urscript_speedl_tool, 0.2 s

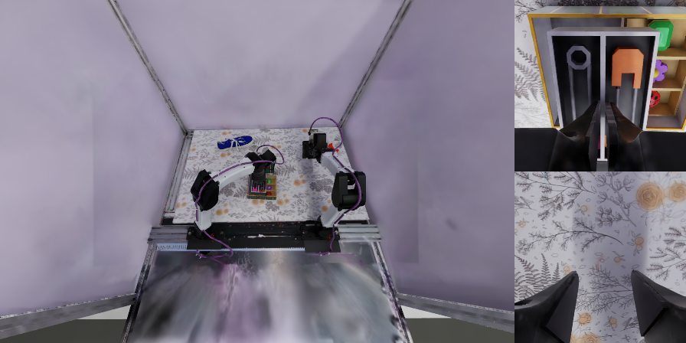R 292 843 611, -4 71 70, 100 0 5, 50. L -7 854 435, 2 95 31, 100 -1 -5, 4. Camera 958, -2 86 50, 100 2 0

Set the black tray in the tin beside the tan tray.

speedl(in_tool([0.000, 0.000, 0.000, 0.00, 0.00, 0.00]), a=5) # right
rq_move(103) # right
speedl(in_tool([0.000, -0.002, -0.003, 0.00, 0.00, 0.00]), a=5) # left
rq_move(255) # left
